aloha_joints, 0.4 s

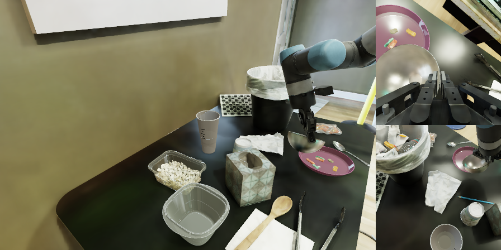R joints -214 -80 121 -108 -100 115, 358 -128 160, -42 7 -91, -49 82 29, 6. Camera 207 598 553, 63 -62 -47, -71 -70 -4
[-3.732, -1.393, 2.107, -1.883, -1.740, 1.999, 0.07]

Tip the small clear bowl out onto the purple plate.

[-3.470, -1.134, 2.044, -2.583, -2.109, 1.587, 0.00]
